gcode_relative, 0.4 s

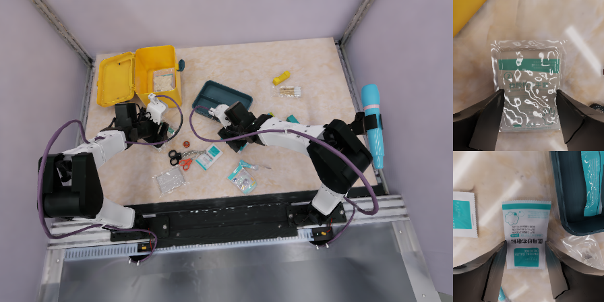R 299 -51 17, 35 36 -87, 72 -70 0, 55. L 354 243 18, 49 -42 -77, -64 -77 0, 68. Camera -36 -3 840, 34 -1 -94, -8 -100 -2

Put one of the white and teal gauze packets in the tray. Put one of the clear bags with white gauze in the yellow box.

T1 G91 G1 X0.9 Y0.2 Z23.9 A0.2 B-0.5 C0.0 S13.7
T2 G91 G1 X1.0 Y0.1 Z31.2 A0.1 B-0.5 C0.3 S27.5
